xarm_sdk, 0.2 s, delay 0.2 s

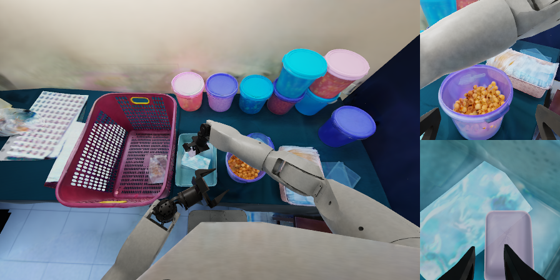R 494 146 65, -21 37 -90, 86 50 1, 28. L 271 25 324, 49 -85 -20, -87 -50 0, 89. Base. Head 0 63. Camera 160 59 893, 44 0 -90, 0 -100 0
right.set_servo_cartesian([494.1, 145.7, 64.5, 179.4, -25.3, 120.5])
right.set_gripper_position(261)
left.set_servo_cartesian([271.1, 25.1, 324.0, 179.9, -78.5, -59.9])
left.set_gripper_position(844)
base.move(0.0, 0.0, 0.0)
head.move(0.0, 63.2)

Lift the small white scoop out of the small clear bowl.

right.set_servo_cartesian([485.1, 142.5, 105.3, 181.2, -27.5, 124.2])
right.set_gripper_position(342)
left.set_servo_cartesian([271.1, 24.8, 323.9, 179.4, -78.4, -59.4])
left.set_gripper_position(843)
